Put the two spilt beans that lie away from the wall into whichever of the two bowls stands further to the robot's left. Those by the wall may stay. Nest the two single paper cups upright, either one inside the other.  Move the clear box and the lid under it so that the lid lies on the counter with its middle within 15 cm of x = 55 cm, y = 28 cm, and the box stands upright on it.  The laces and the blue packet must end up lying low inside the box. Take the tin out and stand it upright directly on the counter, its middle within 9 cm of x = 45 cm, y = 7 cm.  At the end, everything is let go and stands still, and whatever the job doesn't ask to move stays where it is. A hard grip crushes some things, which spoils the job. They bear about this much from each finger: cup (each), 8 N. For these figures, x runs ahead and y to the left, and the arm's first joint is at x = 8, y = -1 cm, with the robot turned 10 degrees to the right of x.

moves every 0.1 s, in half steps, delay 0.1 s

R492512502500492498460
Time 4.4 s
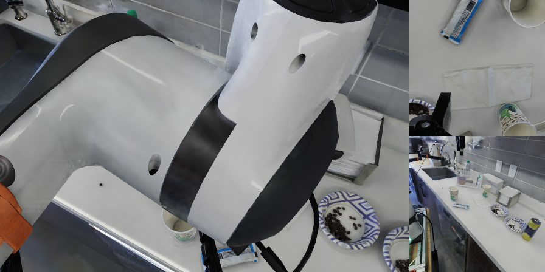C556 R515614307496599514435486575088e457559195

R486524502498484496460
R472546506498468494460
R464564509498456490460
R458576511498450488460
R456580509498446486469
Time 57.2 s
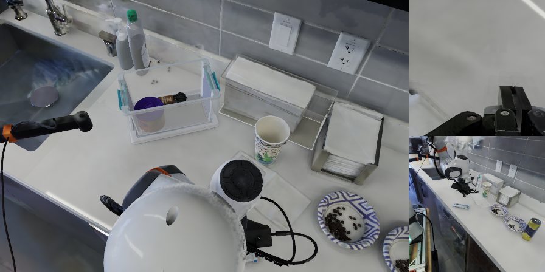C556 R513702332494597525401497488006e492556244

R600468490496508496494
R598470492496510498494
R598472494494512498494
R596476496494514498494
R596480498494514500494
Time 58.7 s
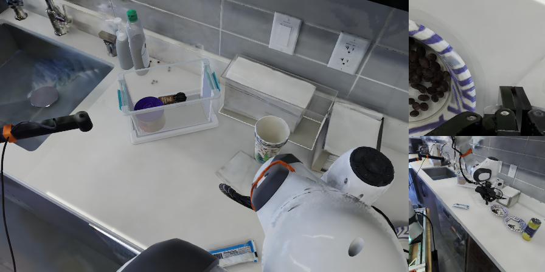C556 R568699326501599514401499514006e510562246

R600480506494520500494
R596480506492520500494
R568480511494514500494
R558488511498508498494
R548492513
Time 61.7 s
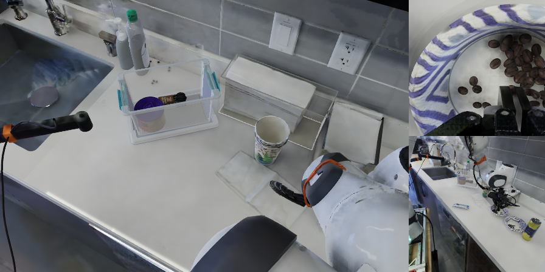C556 R591706326503600509404500526006e522572252

hold
hold
R500500500500500502540
R500498500500500502540
R500484500500500502540
R498470500500500502534
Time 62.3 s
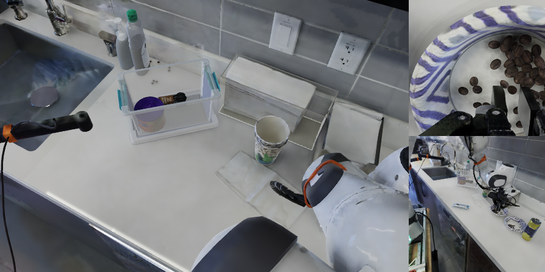C556 R591705326503600509404500526021e522571251

R492454500500500502525
R486442498500500500517
R454430489500500500508
R424424479
R414434475
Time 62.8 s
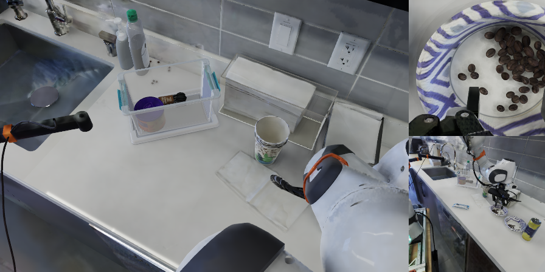C556 R589697325503600509403501525051e518567249

R422446475
R436462479500506502500
R452474485500506502500
R462482491500506502500
R470486496500506502500
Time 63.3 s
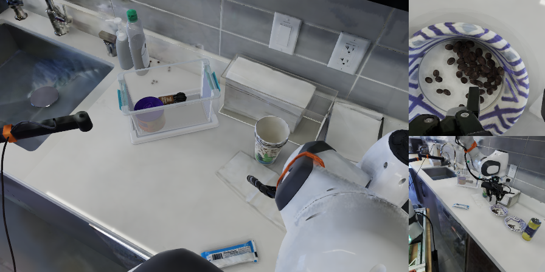C556 R578688321503600509403501523051e508560243

R474488498502508502500
R474486502502508502500
R476486502502508502500
R476486502502506502500
R480488504502506502500
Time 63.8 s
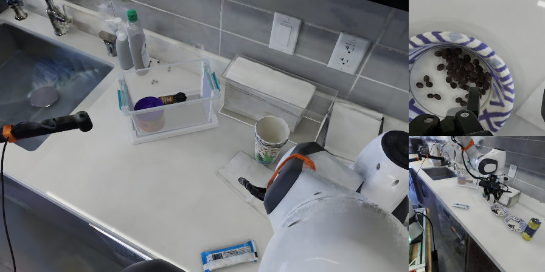C556 R574687320503600509403501524051e505558241

R486490506502506502500
R490492508502506502500
R492494508502506502500
R492496508502506502500
R492496508502506502500
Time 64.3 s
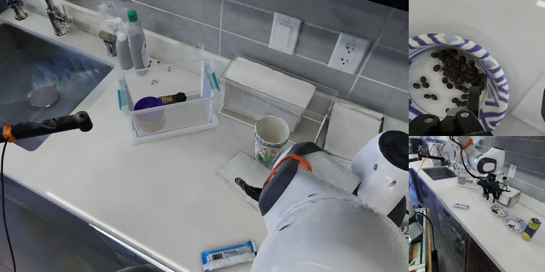C556 R573686320503600509403501524051e503558240

R494496508
R498496504
hold
hold
R504500498
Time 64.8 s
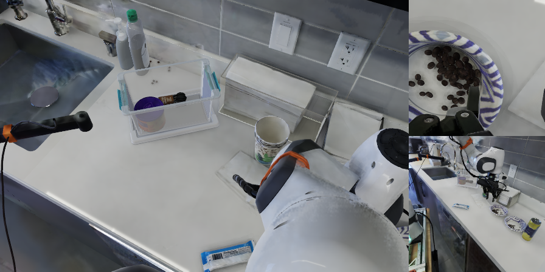C556 R572685321502600510404500526051e503558240

hold
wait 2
R498502504e502502502
R492506508498500502500e504502506
R482510516496502502500e508506510
R472516524494504504500e512508516
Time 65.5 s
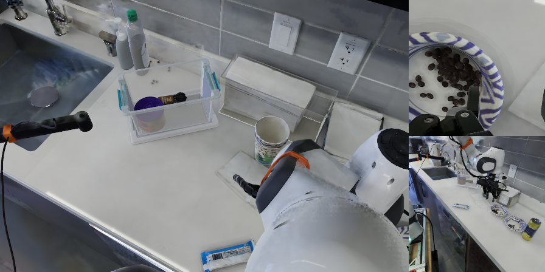C556 R571685321502600509404499527051e503558240

R463524537492506506500e518512522
R455532545488508506500e526518530
R449538555486510506500e535522535
R441542563486512506500e541528541
R435544569484514506500e547532545
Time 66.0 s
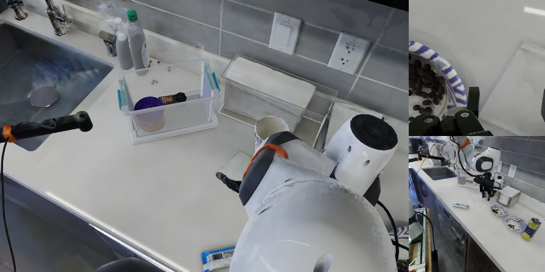C556 R561688326498600504405497532051e503559243

R431544571484516506500e551536547
R425542573484518506500e553540547
R421540577484520506500e555542547
R415536579486522506500e557546547
R411530581486524504500e559548547
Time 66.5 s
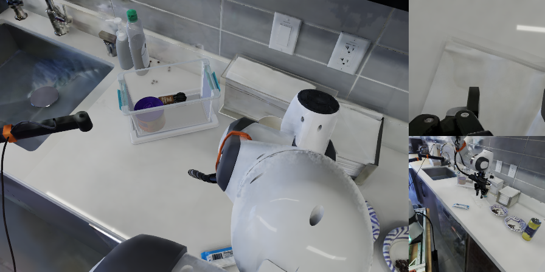C556 R542694336494600493410498543051e507563249

R409522582488526502500e561550545
R409514584490528500500e561552543
R409506586492532500500e561554541
R411496585494534500500e561556539
R413488587498536500500e561558535
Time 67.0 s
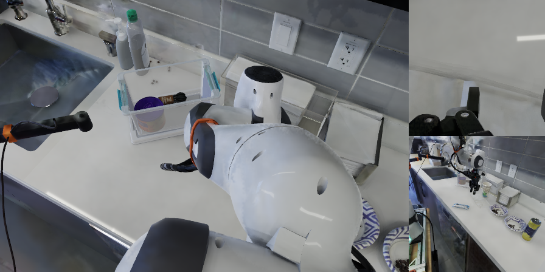C556 R521696347493599485418503557051e513568256

R419478587500536500500e561558533
R425468585502538500500e558558529
R433460585504540500500e558560527
R441452583506542500500e556558525
R449448583508544500500e556558521
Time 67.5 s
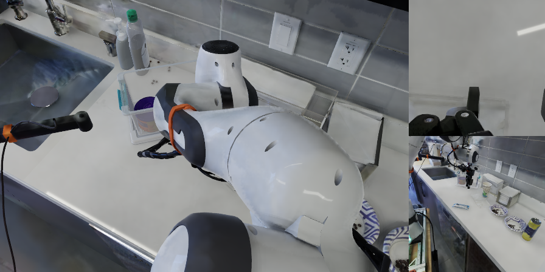C556 R504691359494599484433508574051e519575261

R457442579510544502500e554558519
R465440577510544504500e552556517
R475438570510544506500e548554515
R485438566510544506500e546552513
R493440562510542506500e544548511
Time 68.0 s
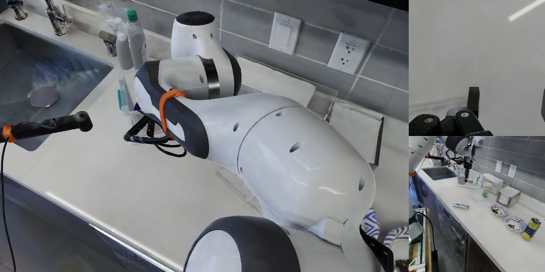C556 R494680369494599489454507588051e524581263

R499444556510538506500e540546509
R503450552510534506500e536542507
R507456546510528508500e532538505
R511464540508524508500e528534504
R515474532506518506500e526528504
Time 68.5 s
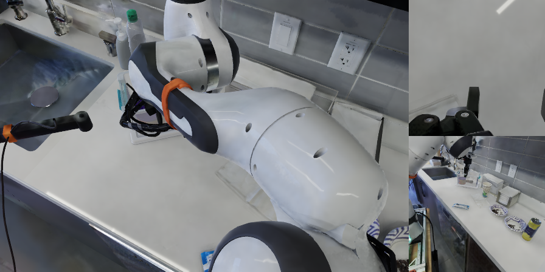C556 R490672375493600494472503596051e527585264

R516482528506512506500e522524502
R516488524506508506500
R516490522506506506500
R518490520506506504500
R518488520506506504500
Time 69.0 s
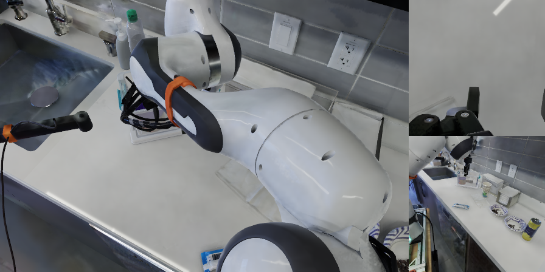C556 R490670376491600495476502597051e528586265

R516490518504504504500
R510494512
R502498508
hold
hold
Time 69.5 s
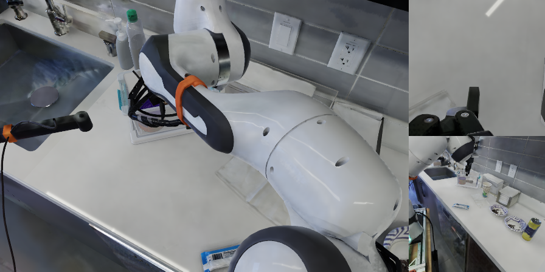C556 R493669379489599498478500598051e530588265

hold
hold
hold
hold
hold
hold
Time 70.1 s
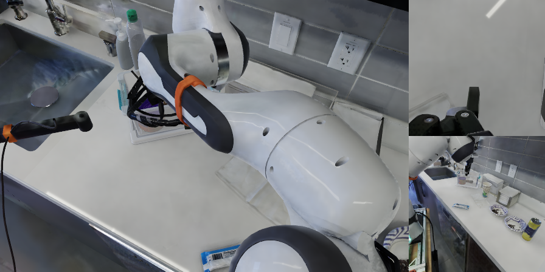C556 R492669378489599498478500597051e530589265

R504500500
R504500500
R498504518
R491506538
R481510562
R471514582
R469516589
R475518570
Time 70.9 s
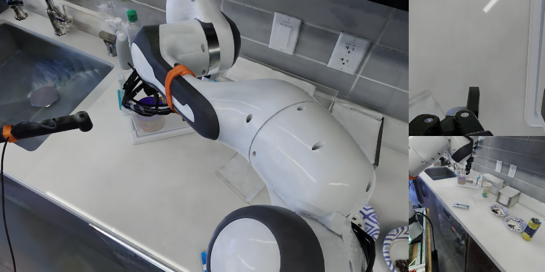C556 R490669386492600498478500598051e525591271

R483530556
R491538546498498506500
R497536532498498506500
R498540522498496506500
R498540512498496506500
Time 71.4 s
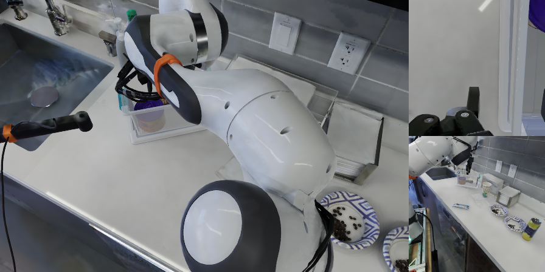C556 R486672395492600498479500598051e519597280

R500540508500496504500
R500538506
R498536506
R496536508502496504500
R494536508502496504500
